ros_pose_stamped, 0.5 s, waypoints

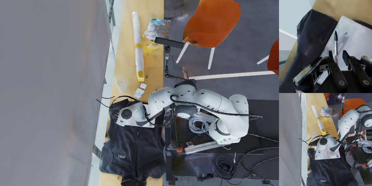R 713 -120 45, 18 -36 -91, -89 -45 0, 30. Camera 528 464 1590, 4 -45 -89, -100 -9 0
pose: {position: {x: 0.7129, y: -0.1201, z: 0.0453}, orientation: {x: 0.834, y: -0.510, z: 0.176, w: 0.110}}
gripper: {position: 0.0296}

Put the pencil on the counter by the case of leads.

pose: {position: {x: 0.7145, y: -0.1224, z: 0.0350}, orientation: {x: 0.835, y: -0.511, z: 0.175, w: 0.110}}
gripper: {position: 0.0000}
